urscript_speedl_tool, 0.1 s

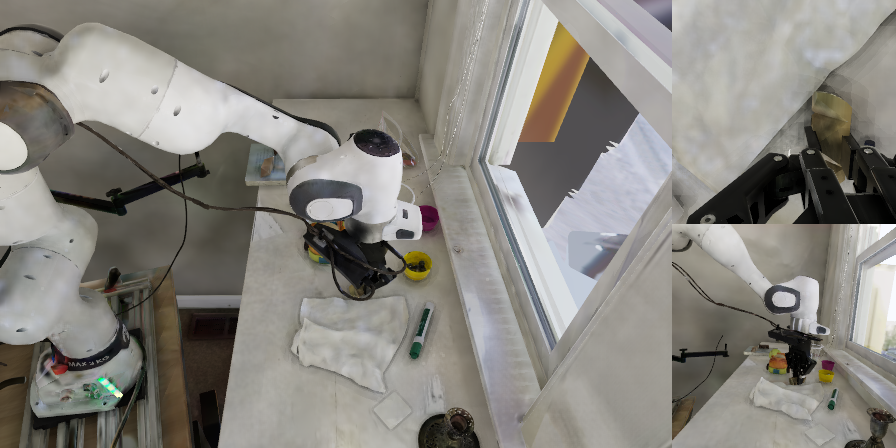R 56 729 555, -1 100 0, -66 -1 75, 19. Camera 742, 0 71 70, 100 0 0

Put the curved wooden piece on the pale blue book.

speedl(in_tool([-0.004, 0.007, -0.058, 0.00, 0.01, -0.03]), a=5)
rq_move(255)
